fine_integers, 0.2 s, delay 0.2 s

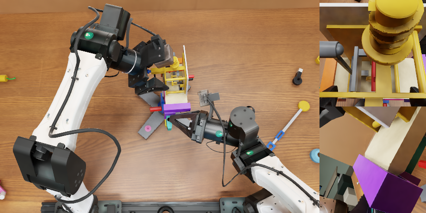R 238 -11 202, 32 93 -17, 45 -30 -84, 2. L 341 19 269, 0 -76 -65, -100 -4 5, 76. Camera 21 36 913, 34 -1 -94, -2 -100 0
23831,-1053,20183,-17728,-1998,-6422,232,34145,1878,26864,17564,-16455,7490,7587

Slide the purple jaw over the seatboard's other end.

25429,-1142,20232,-17934,-1725,-6631,252,34134,1869,26865,17572,-16473,7490,3469
